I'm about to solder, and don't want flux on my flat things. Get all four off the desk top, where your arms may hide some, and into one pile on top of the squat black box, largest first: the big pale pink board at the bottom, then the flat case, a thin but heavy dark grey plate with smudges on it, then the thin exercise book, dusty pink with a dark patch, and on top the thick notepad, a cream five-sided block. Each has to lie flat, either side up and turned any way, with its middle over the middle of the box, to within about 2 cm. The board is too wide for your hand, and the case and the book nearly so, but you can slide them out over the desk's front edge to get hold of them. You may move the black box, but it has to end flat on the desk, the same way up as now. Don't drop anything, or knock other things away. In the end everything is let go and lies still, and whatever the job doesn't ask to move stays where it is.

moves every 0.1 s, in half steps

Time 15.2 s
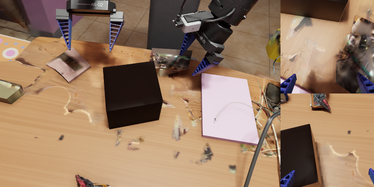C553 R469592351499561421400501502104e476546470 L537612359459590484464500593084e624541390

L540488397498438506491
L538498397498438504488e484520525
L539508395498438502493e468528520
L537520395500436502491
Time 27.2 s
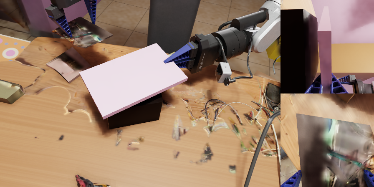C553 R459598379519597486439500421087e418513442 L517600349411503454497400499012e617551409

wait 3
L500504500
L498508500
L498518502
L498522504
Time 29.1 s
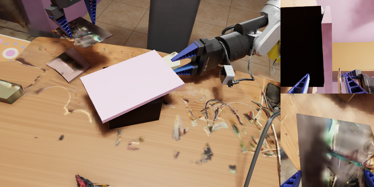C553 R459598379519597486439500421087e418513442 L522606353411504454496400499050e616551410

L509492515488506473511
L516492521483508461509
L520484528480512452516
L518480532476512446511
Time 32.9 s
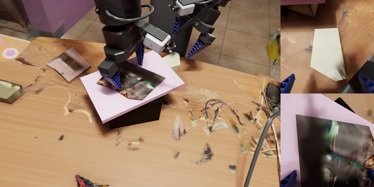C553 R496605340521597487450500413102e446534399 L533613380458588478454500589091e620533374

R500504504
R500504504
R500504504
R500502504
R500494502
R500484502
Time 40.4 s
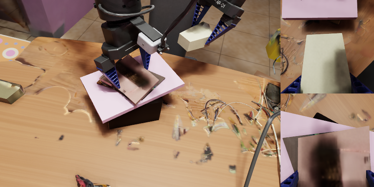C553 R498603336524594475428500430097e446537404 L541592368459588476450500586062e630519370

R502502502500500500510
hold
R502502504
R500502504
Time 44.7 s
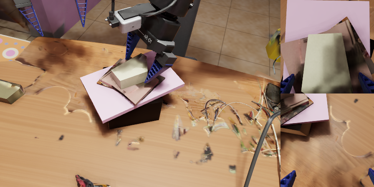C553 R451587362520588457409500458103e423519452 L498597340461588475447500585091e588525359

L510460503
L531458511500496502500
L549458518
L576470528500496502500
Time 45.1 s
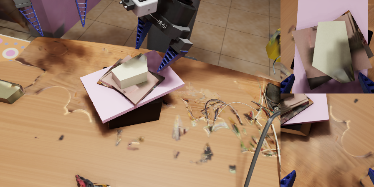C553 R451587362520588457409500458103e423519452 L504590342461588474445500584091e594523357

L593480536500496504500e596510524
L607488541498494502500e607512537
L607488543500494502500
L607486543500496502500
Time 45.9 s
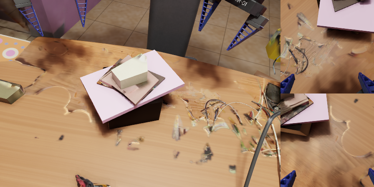C553 R451587362520588457409500458103e423519452 L546584356461587470439500579091e636515373

L537494515500498500500e537486535
L515496507
L504498502
hold
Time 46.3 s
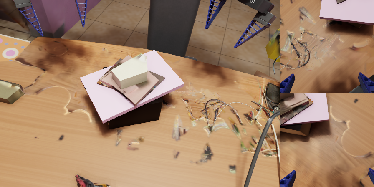C553 R451587362520588457409500458103e423519452 L551584358461587469438500579091e641513377

hold
hold
hold
hold
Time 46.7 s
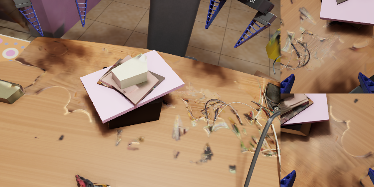C553 R451587362520588457409500458103e423519452 L551584358461587469438500579091e641513377

hold
hold
hold
hold
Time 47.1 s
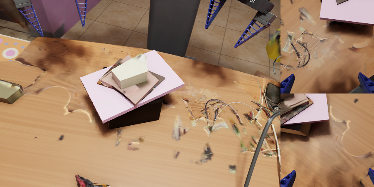C553 R451587362520588457409500458103e423519452 L551584358461587469438500579091e641513377

hold
hold
hold
hold
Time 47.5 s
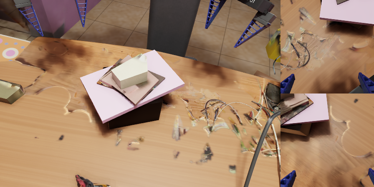C553 R451587362520588457409500458103e423519452 L551584358461587469438500579091e641513377

done
